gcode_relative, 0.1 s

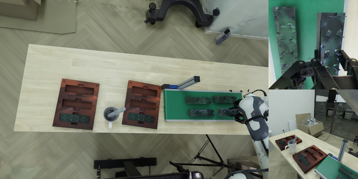R 498 -560 131, -1 -3 -100, -100 5 1, 42. Camera 454 204 1004, 20 -18 -96, -3 -98 18

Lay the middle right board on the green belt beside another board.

G91 G1 X-0.2 Y-2.0 Z-6.0 A0.0 B0.0 C0.0 S2.5
